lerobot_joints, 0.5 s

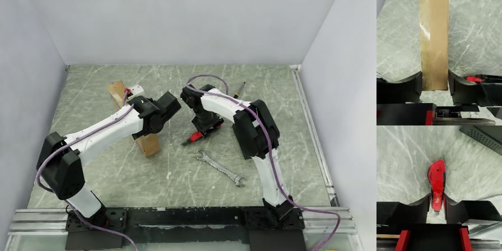R joints 36 128 98 -63 18 92, 347 -77 23, 15 -27 -95, -83 -56 3, 34. L joints -45 93 78 -65 -44 -74, 290 151 170, 59 40 -71, 55 -83 -1, 62. Camera -189 2 958, 52 -1 -85, -1 -100 1
{"right_j1.pos": 35.8, "right_j2.pos": 127.6, "right_j3.pos": 97.8, "right_j4.pos": -62.9, "right_j5.pos": 17.6, "right_j6.pos": 92.0, "right_grip.pos": 38, "left_j1.pos": -45.4, "left_j2.pos": 92.9, "left_j3.pos": 77.6, "left_j4.pos": -65.1, "left_j5.pos": -44.2, "left_j6.pos": -74.1, "left_grip.pos": 70}

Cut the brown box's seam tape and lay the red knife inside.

{"right_j1.pos": 32.7, "right_j2.pos": 119.3, "right_j3.pos": 108.4, "right_j4.pos": -78.3, "right_j5.pos": 18.1, "right_j6.pos": 88.0, "right_grip.pos": 0, "left_j1.pos": -47.2, "left_j2.pos": 95.3, "left_j3.pos": 79.9, "left_j4.pos": -66.3, "left_j5.pos": -45.2, "left_j6.pos": -69.2, "left_grip.pos": 50}
